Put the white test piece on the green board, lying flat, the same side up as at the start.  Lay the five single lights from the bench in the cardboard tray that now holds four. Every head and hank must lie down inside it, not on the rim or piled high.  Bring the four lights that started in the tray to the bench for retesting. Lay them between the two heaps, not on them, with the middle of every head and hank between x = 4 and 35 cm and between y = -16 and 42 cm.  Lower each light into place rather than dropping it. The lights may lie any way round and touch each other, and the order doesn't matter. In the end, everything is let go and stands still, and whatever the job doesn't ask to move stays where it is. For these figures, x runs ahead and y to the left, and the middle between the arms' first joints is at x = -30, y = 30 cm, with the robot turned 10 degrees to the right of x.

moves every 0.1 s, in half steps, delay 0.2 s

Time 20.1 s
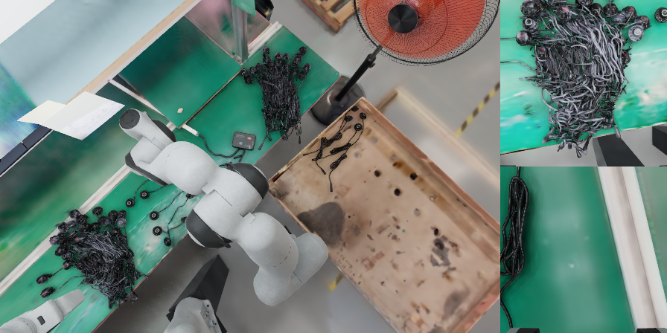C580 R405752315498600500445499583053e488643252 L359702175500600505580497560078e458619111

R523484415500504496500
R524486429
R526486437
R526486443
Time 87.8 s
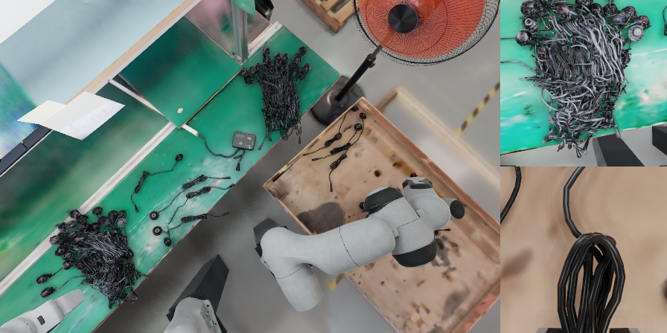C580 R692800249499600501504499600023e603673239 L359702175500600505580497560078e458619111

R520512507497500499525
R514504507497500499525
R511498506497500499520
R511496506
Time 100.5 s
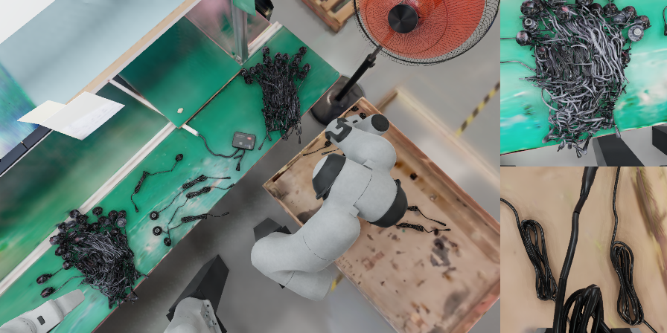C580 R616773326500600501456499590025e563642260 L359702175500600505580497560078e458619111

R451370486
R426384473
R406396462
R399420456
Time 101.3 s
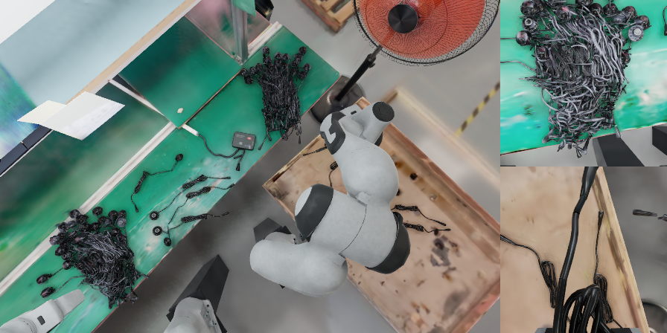C580 R596743320500600500455500590025e548622240 L359702175500600505580497560078e458619111

R422462464
R420460464
R415456464
R418456465
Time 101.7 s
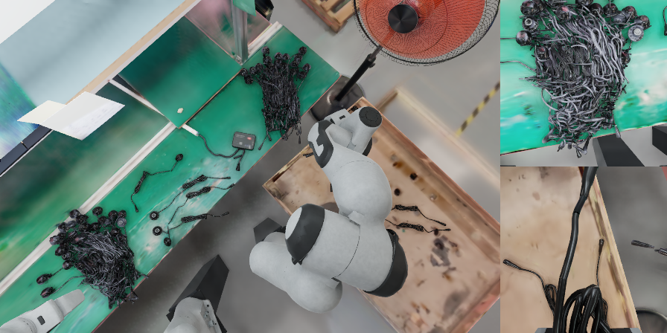C580 R584739314500600499456501590025e543617230 L359702175500600505580497560078e458619111

R423456467
R432460472
R442464477502500499490
R454470483
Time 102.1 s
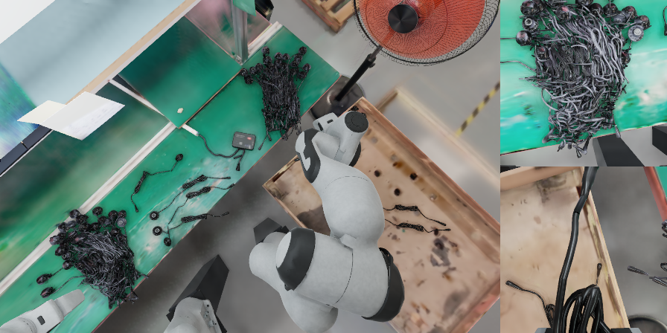C580 R572735309500600499456501590025e538614221 L359702175500600505580497560078e458619111

R463474485
R475478491
R481478495
R482480499
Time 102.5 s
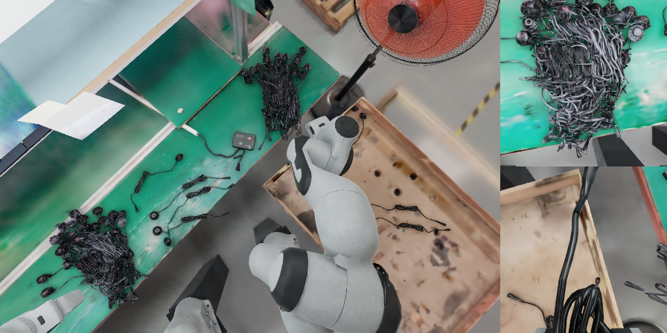C580 R566732306500600500455500589025e536613215 L359702175500600505580497560078e458619111

R483480501
R481480501
R480480500
R483480501
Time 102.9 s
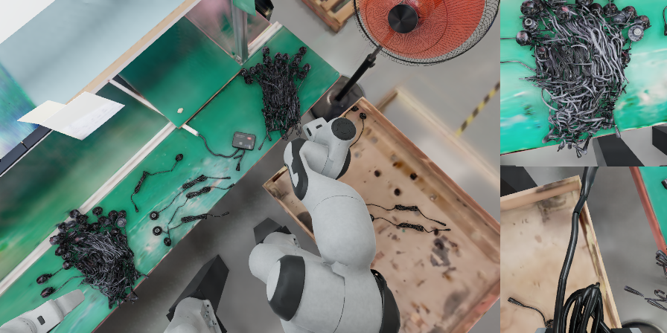C580 R564732304500600501455500589025e535613212 L359702175500600505580497560078e458619111

R488482503
R493482505
R498484505
R499486507
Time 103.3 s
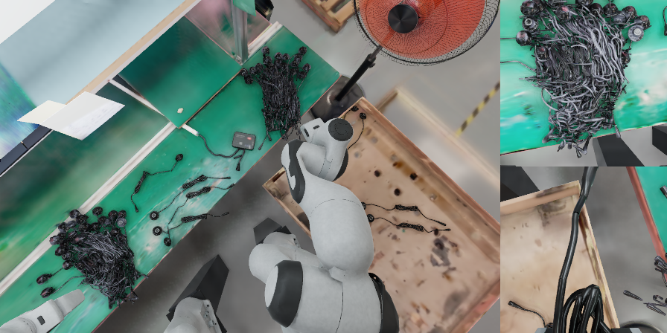C580 R562731304500600501455499589025e534612210 L359702175500600505580497560078e458619111

R499486507
R499486507
R499486509
R499488509
R502492510
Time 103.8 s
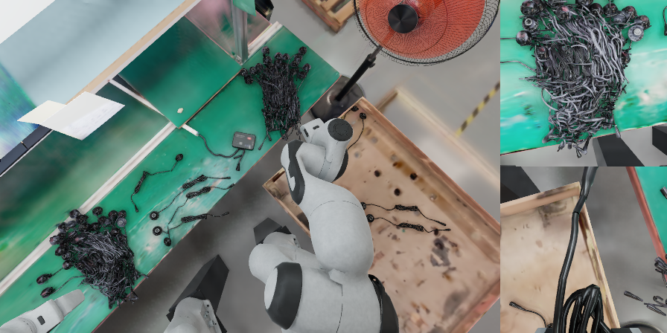C580 R561730303500600500456500590025e534612209 L359702175500600505580497560078e458619111

R503496507
R502500506
R503504503
R503506503
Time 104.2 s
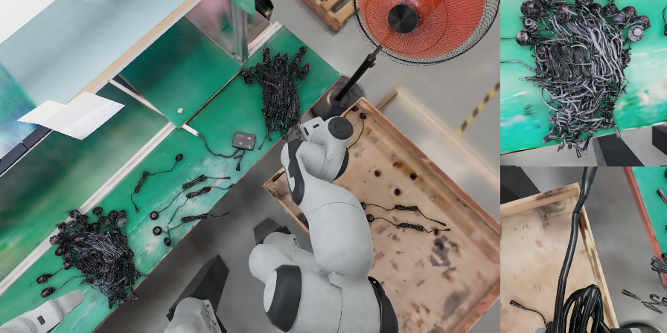C580 R561728304500600500456500590025e534612209 L359702175500600505580497560078e458619111

R503506501
R503506501
R503506501
R503506501
R503506501
R503506501
R503506501
R502504504
R502502504
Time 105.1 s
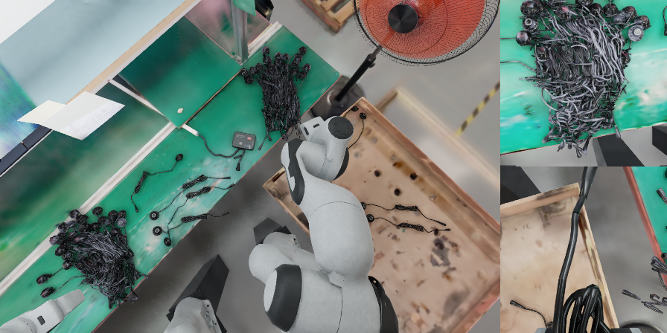C580 R561729304500600500456500590025e534612209 L359702175500600505580497560078e458619111

R502500504
R502498504
hold
hold
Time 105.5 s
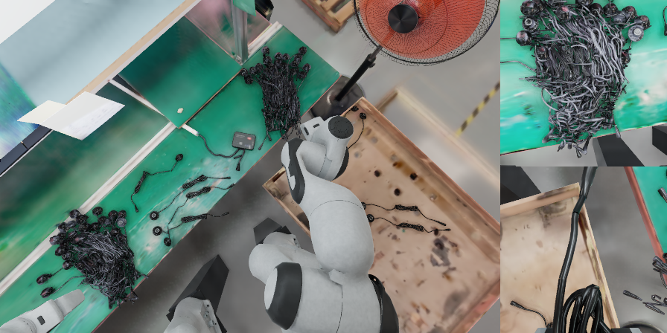C580 R561729304500600500456500590025e534612210 L359702175500600505580497560078e458619111

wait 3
R471498508
R442496518500496500490
R423494524500494500490
R406492529501494502490
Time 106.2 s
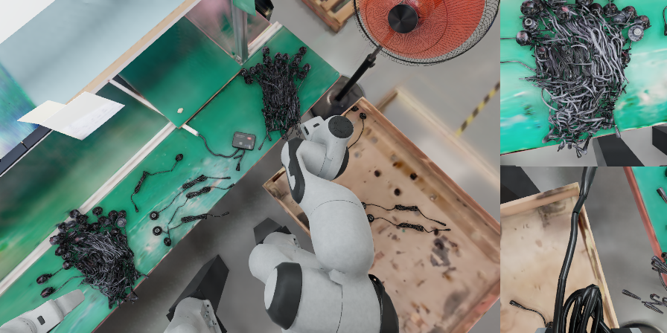C580 R560729305500600500455500589025e534612210 L359702175500600505580497560078e458619111

R401490529501494502490
R401490529499494503490
R399490527500496504490
R399492527498496505490
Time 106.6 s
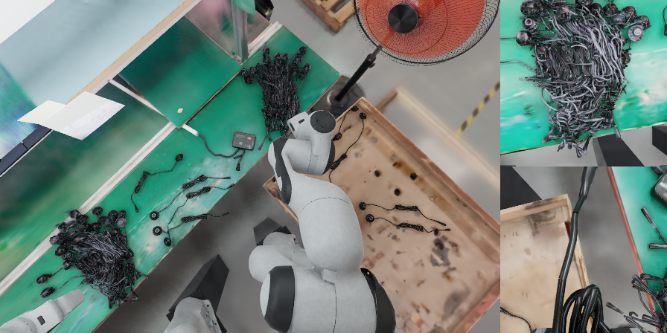C580 R547728309502600501451500587025e532612210 L359702175500600505580497560078e458619111

R399492527496496506490
R397492528496496506490
R397492528496496506490
R396492526496496506490
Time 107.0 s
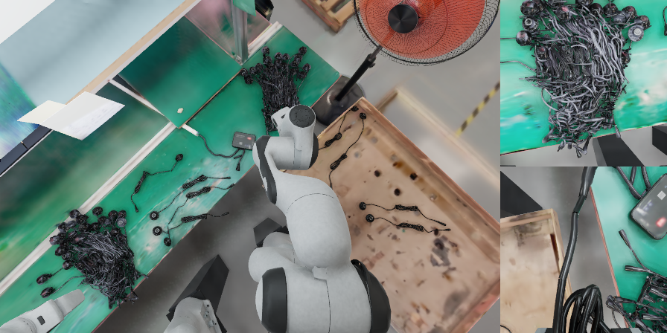C580 R533726314502600502447500585025e530613212 L359702175500600505580497560078e458619111

R395494525495496504490
R394496521495496504490
R396496520495496504490
R396498516495496504490
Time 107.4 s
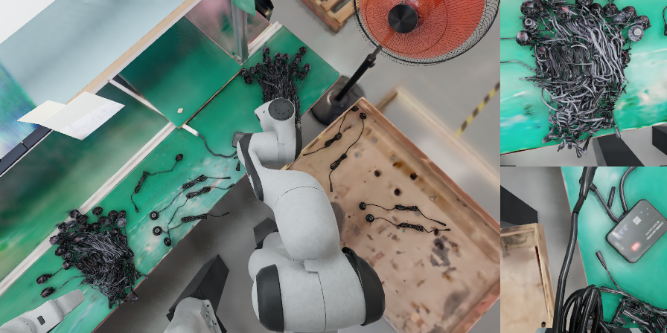C580 R519725318502600502444499583025e529613216 L359702175500600505580497560078e458619111

R394500512495496504490
R395500509495496504490
R396504505495496504490
R396504500495494504490
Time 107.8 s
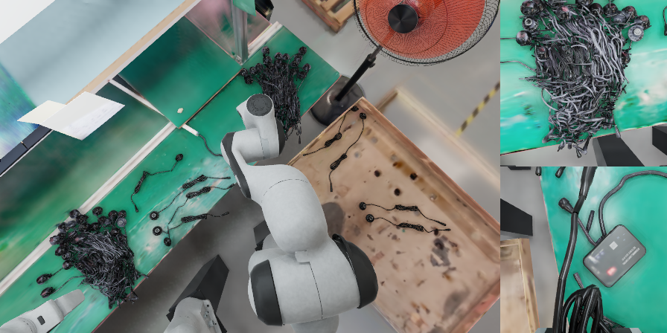C580 R504725320501600502441499581025e527614220 L359702175500600505580497560078e458619111

R398506500494494502490
R396508496494494502490
R397510492496496502490
R398512491496494500490
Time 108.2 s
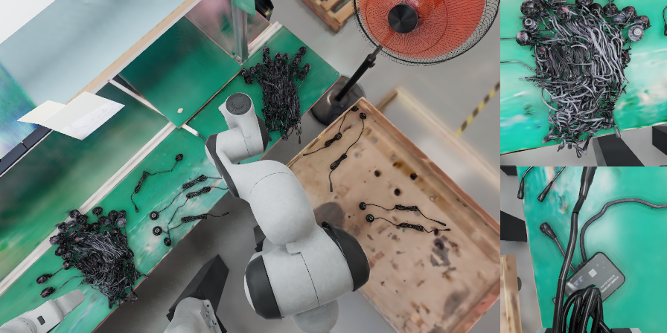C580 R489726321500600502438498579025e524615224 L359702175500600505580497560078e458619111

R401516485497494499490
R402516483497494499490
R403518482497494499490
R403518480498494501490
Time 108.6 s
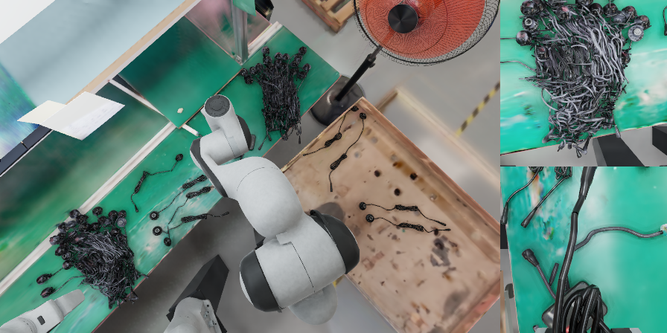C580 R474728319500600501436499577025e522616228 L359702175500600505580497560078e458619111

R401520481498494501490
R401520481498494501490
R402522478500494500490
R401524477500494500490
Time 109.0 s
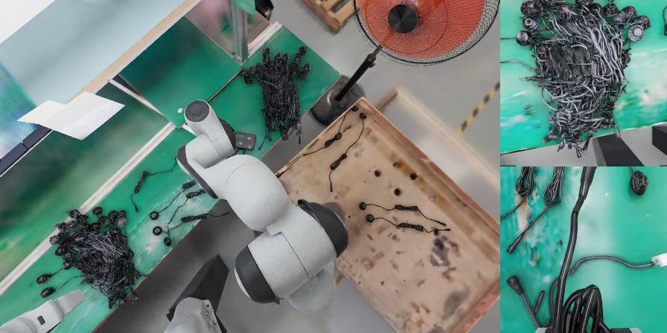C580 R461731315500600500433500574025e519618233 L359702175500600505580497560078e458619111

R404526473501494502490
R406530468
R410532462e462520523
R413534459e460520519
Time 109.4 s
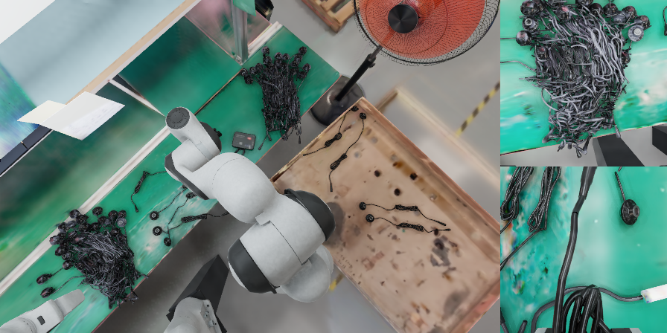C580 R447735311500600500431500572025e514621237 L359702175500600505580497560078e458619111

R420538454
R424540449
R431540449
R433542448
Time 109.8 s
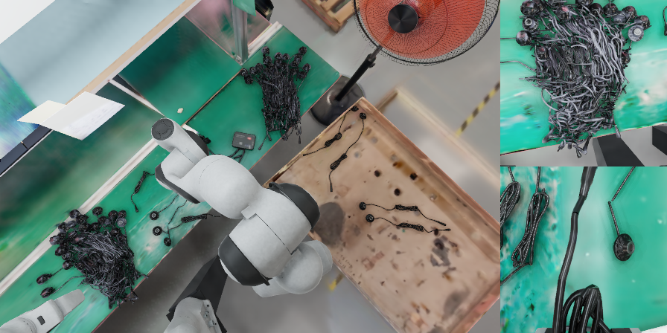C580 R435741304500600500430500572025e509624240 L359702175500600505580497560078e458619111

R434542447
R434544447
R435550449
R438558450
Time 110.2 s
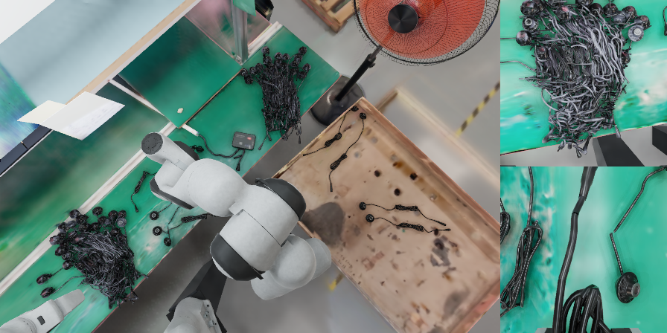C580 R426748295500600500430500572025e504627242 L359702175500600505580497560078e458619111

R443556457
R446562460
R448566463
R452562468
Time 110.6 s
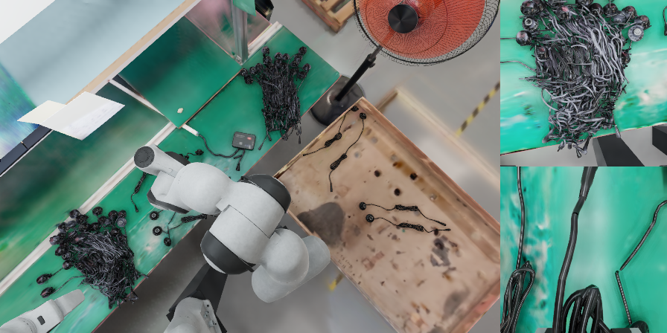C580 R418757287500600500430500572025e497631244 L359702175500600505580497560078e458619111

R455558471
R456550473
R456542473
R455538471
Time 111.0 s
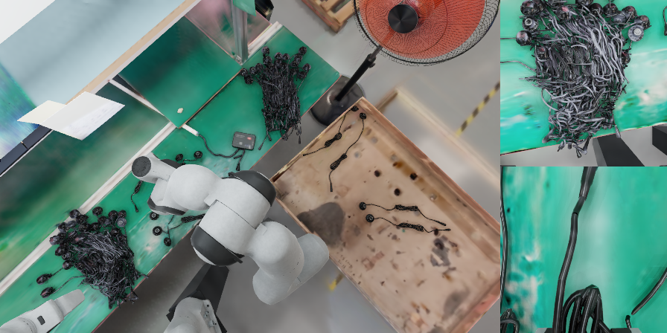C580 R412766281500600500430500572025e491637247 L359702175500600505580497560078e458619111

R456532473
R459526474
R470520485
R478514494
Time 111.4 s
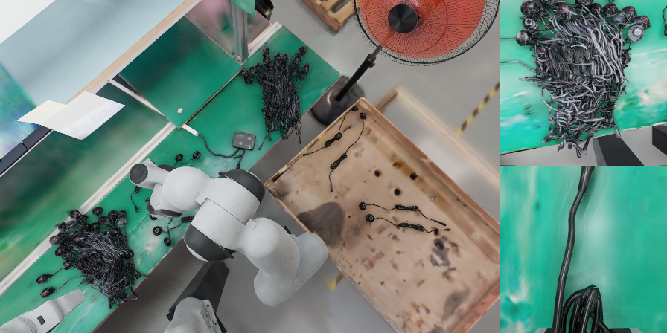C580 R408773277501600500430501572025e486641248 L359702175500600505580497560078e458619111

R486506502501500502524
R489500505501500502524
R491494504501500502519
R492494501
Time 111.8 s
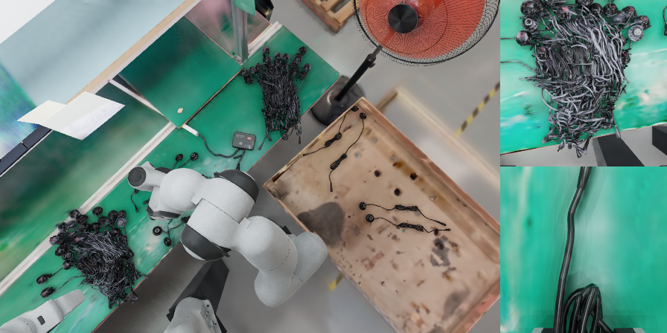C580 R406775276501600500430501572048e484643248 L359702175500600505580497560078e458619111

R492492501
R494494500
R495496498
R497496497
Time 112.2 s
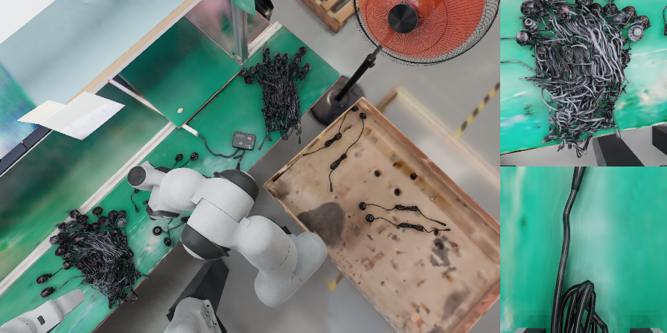C580 R405775276500600500430500572046e484643248 L359702175500600505580497560078e458619111

R498460496
R498422496
R514384498500506500500
R533356501499512498500
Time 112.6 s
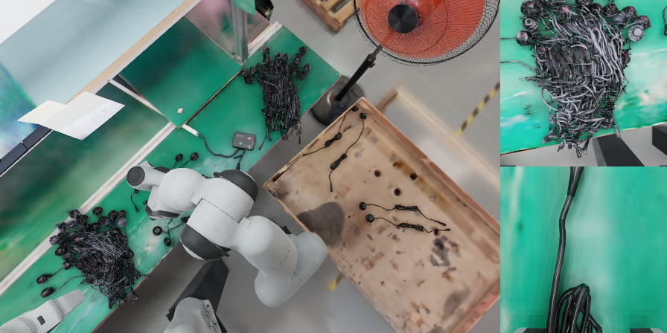C580 R404773276499600500430499571046e485641247 L359702175500600505580497560078e458619111

R569372504499518498500
R600398501497520497500
R613434496497518497500
R625462493494516496500
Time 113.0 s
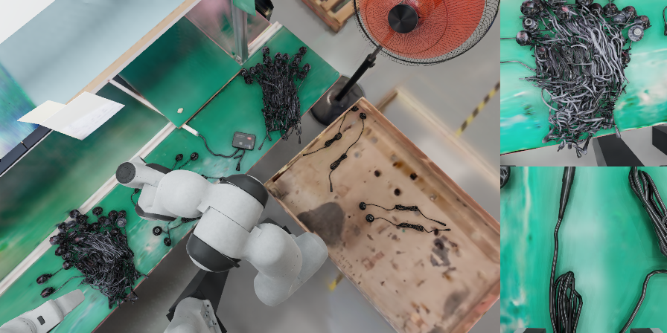C580 R405756279498600502434497575046e491634243 L359702175500600505580497560078e458619111

R628478494495516498500
R621484493496514500500
R617486494496514502500
R608484494498512501500
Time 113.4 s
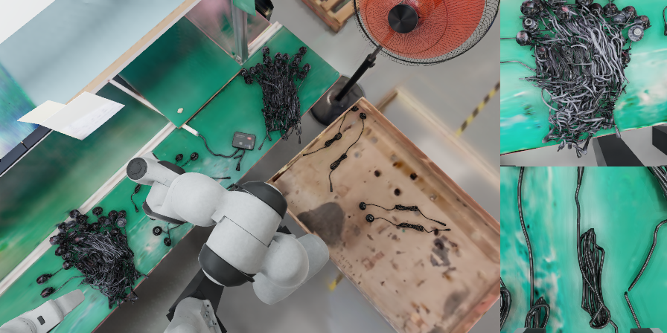C580 R419752281500600501441499581046e499627239 L359702175500600505580497560078e458619111

R599482493498512501500
R586482492498510501500
R570484490499506503500
R562486491499504503500
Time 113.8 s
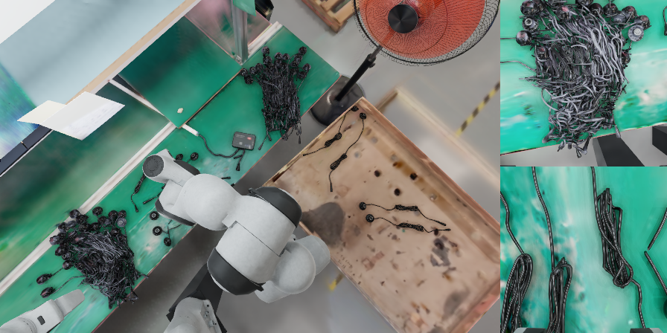C580 R431752282501600501447500585046e504623236 L359702175500600505580497560078e458619111

R555488492499504503500
R553488491
R549488492499504503500
R549488492
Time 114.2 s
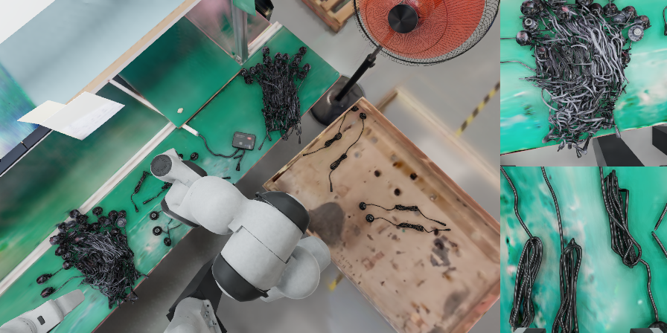C580 R436751282501600501449500586046e507622234 L359702175500600505580497560078e458619111

R547488493499504503500
R547488493
R543490493
R538490493
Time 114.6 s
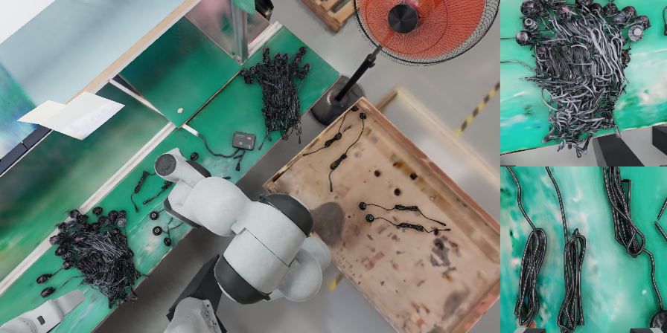C580 R439751283500600500451500587046e508621233 L359702175500600505580497560078e458619111

R533490490
R528490490
R527490491
R527490491
